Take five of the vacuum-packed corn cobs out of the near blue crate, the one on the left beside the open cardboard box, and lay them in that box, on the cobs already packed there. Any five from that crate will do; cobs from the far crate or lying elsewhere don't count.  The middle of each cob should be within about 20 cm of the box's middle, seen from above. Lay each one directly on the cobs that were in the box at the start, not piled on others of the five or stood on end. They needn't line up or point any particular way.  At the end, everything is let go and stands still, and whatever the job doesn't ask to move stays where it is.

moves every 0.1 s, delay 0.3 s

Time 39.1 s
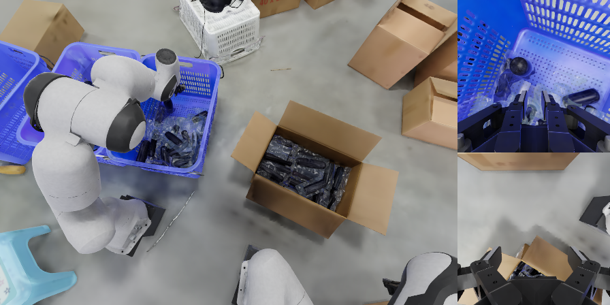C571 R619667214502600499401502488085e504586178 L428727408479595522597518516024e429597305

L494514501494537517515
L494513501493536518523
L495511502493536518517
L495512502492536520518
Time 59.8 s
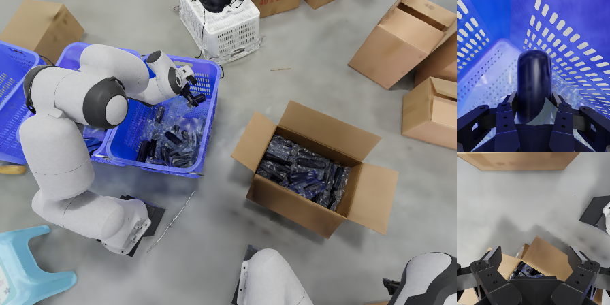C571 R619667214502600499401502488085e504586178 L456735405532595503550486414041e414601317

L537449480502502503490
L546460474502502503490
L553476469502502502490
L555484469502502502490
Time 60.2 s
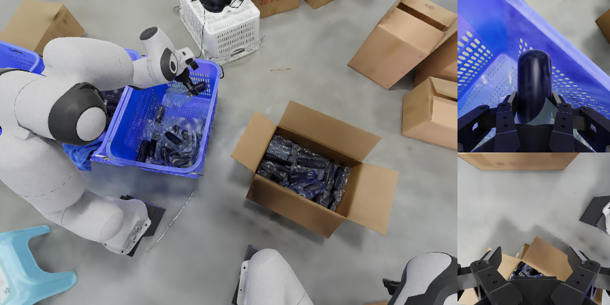C571 R619667214502600499401502488085e504586178 L462708402530595504547489413041e413589303

L557493469503502502490
L558498470503501502490
L559504470503501502490
L558508471503502502490
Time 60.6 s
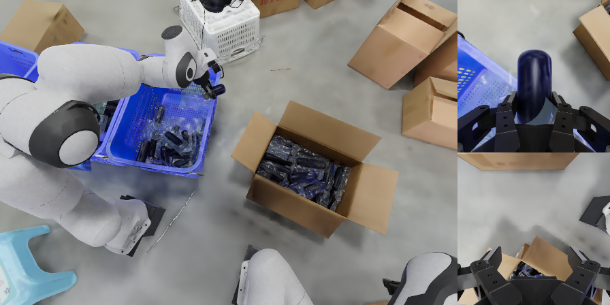C571 R619667214502600499401502488085e504586178 L485698388528596505544492410041e416585294

L559511472503502502490
L559513472502501501490
L558517473502501501490
L558520473503502502490
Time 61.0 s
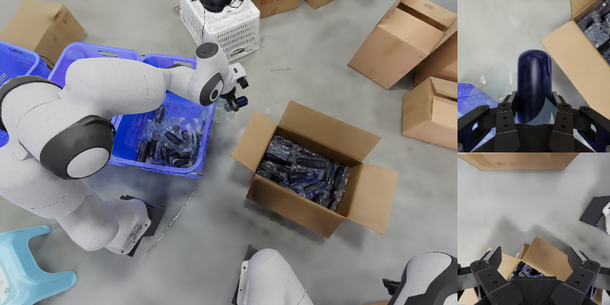C571 R619667214502600499401502488085e504586178 L509701374526596507540496409041e424587292

L557523473503502502490
L557523474503501501490
L555527476503501501490
L554530476503502502490
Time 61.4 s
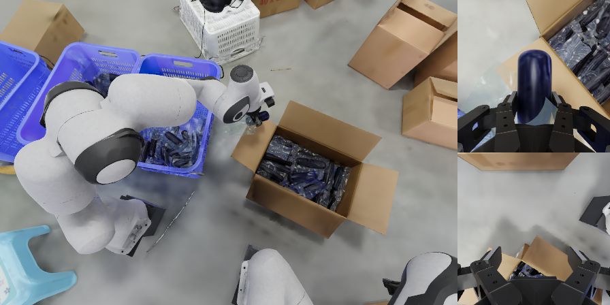C571 R619667214502600499401502488085e504586178 L533709360524597508537498407041e437595293

L554534476503501501490
L552536477503501501490
L544544482
L539551485
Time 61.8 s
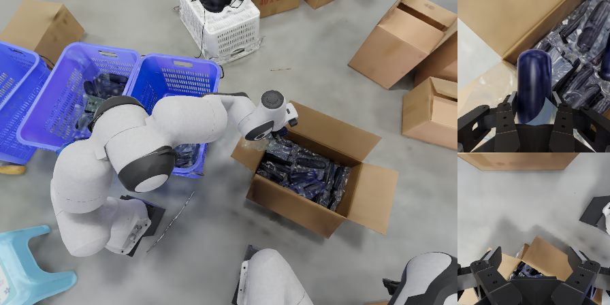C571 R619667214502600499401502488085e504586178 L556722348522597510534501406041e451608292

L523549494
L512542501
L503525505
L503514504
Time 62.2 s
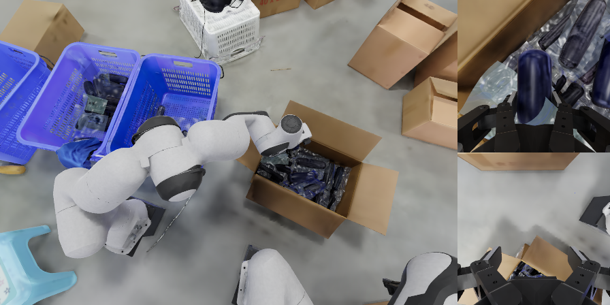C571 R619667214502600499401502488085e504586178 L572742339521597510533503406041e464626290

L504504502
L503499501
L503498501
L502498501
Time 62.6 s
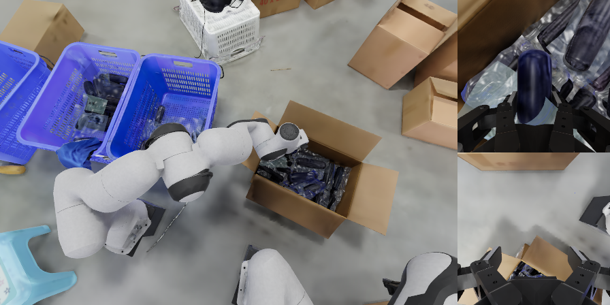C571 R619667214502600499401502488085e504586178 L573753339521597511534503406041e467636291

L502498501
L502498501
L502498501
hold
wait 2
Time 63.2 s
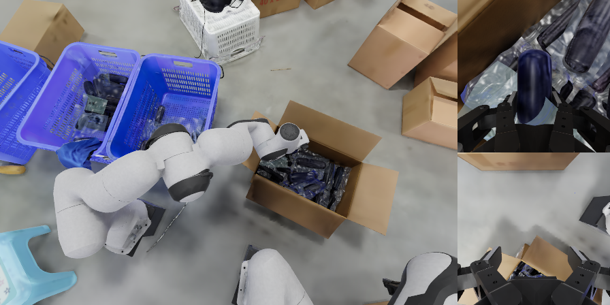C571 R619667214502600499401502488085e504586178 L574753339522597511534503406041e467636291

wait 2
L500503500
L500506500
L500507500
L501506501
L501506501
L500504500
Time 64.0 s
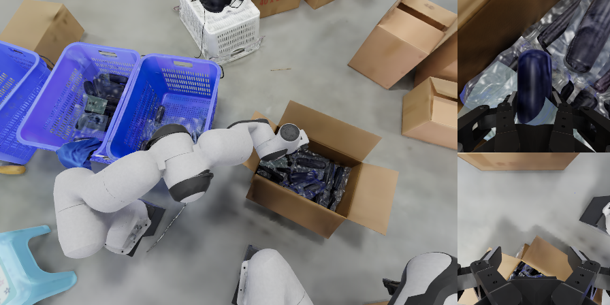C571 R619667214502600499401502488085e504586178 L574755339521597512534504406041e467637291

L500504500
L501503500
L501505500
L501506500
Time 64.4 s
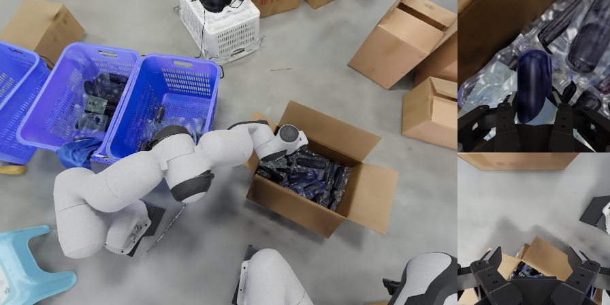C571 R619667214502600499401502488085e504586178 L574757340521597512534504406041e468639291

L500506500
L500500500
hold
hold
